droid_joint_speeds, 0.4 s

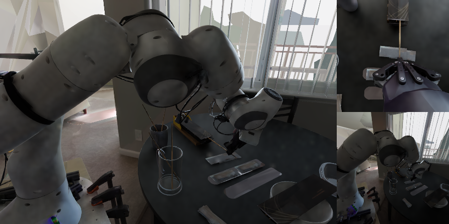R joints 138 -56 -142 -91 -10 135 87, 688 -53 59, 5 41 -91, 99 -11 0, 4. Camera 52 -504 562, 51 76 -39, 83 -56 1

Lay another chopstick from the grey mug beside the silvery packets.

[0.01, 0.00, 0.00, -0.01, 0.00, 0.01, 0.01, 1.00]
